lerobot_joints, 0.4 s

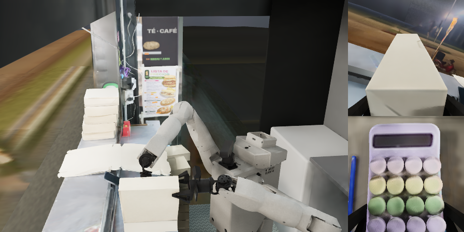R joints 22 -164 -27 97 -124 -29 36, 602 -10 43, 25 50 -83, 89 -46 -1, 86. L joints -39 108 71 -115 136 13 -24, 592 220 258, 89 -45 0, -43 -84 34, 72. Torso joints -590. Base. Head -52 9. Camera 1193 1172 980, -50 -79 -34, -85 53 0
{"right_j1.pos": 21.7, "right_j2.pos": -163.7, "right_j3.pos": -27.1, "right_j4.pos": 96.9, "right_j5.pos": -123.8, "right_j6.pos": -28.9, "right_j7.pos": 36.4, "right_grip.pos": 96, "left_j1.pos": -38.6, "left_j2.pos": 108.0, "left_j3.pos": 70.8, "left_j4.pos": -115.4, "left_j5.pos": 136.4, "left_j6.pos": 13.1, "left_j7.pos": -24.2, "left_grip.pos": 79, "t1.pos": -590.0, "forward.pos": 0.0, "left.pos": 0.0, "turn_left.pos": 0.0, "pan.pos": -52.1, "tilt.pos": 9.1}

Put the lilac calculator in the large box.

{"right_j1.pos": 21.6, "right_j2.pos": -163.7, "right_j3.pos": -27.2, "right_j4.pos": 96.8, "right_j5.pos": -123.8, "right_j6.pos": -28.8, "right_j7.pos": 36.4, "right_grip.pos": 100, "left_j1.pos": -38.6, "left_j2.pos": 108.0, "left_j3.pos": 70.8, "left_j4.pos": -115.4, "left_j5.pos": 136.4, "left_j6.pos": 13.1, "left_j7.pos": -24.2, "left_grip.pos": 80, "t1.pos": -590.0, "forward.pos": 0.0, "left.pos": 0.0, "turn_left.pos": 0.0, "pan.pos": -52.2, "tilt.pos": 9.1}
